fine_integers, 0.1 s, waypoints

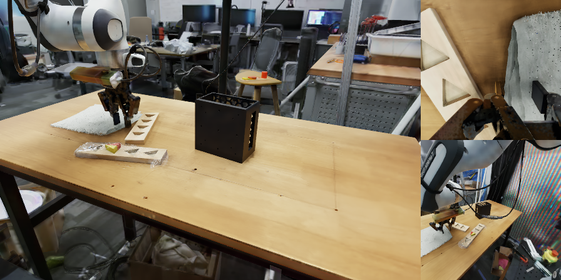R 614 200 14, 0 0 -100, -3 100 0, 39. Camera 54 -367 323, 81 39 -43, 44 -90 2
61375,20031,1364,-461,31380,-59,3946

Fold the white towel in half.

61383,20029,1401,-504,31393,-52,3995
